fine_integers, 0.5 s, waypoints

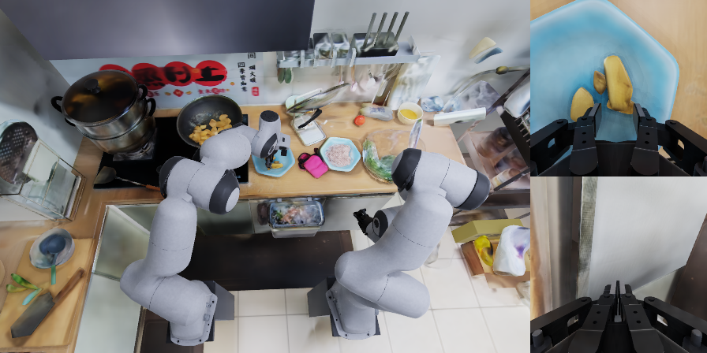R 352 -425 270, 68 17 -71, -69 -17 -70, 2. L 593 -18 394, -2 0 -100, -99 15 2, 37. Camera -85 6 1531, 47 0 -88, -3 -100 -2
35204,-42484,26955,-19340,15102,-6202,159,59321,-1832,39372,20382,-23748,-164,3655

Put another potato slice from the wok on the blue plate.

35199,-42492,26956,-19345,15095,-6200,0,59973,-2144,39910,20554,-23710,-6,3709
